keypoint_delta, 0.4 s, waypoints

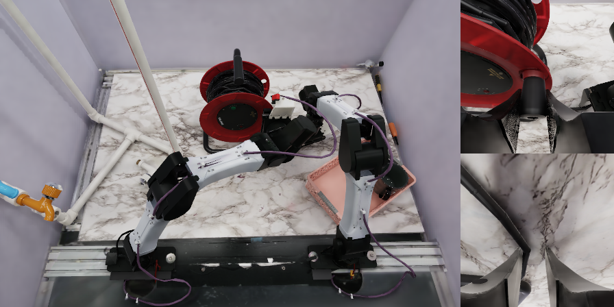R 247 945 554, 1 100 -1, 31 -1 -95, 27. L 127 758 534, -8 29 95, 100 4 7, 26. Camera 958, 1 88 48, 100 -1 0

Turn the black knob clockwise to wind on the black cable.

R500500500499500503502500495 L484583492482505497533509501
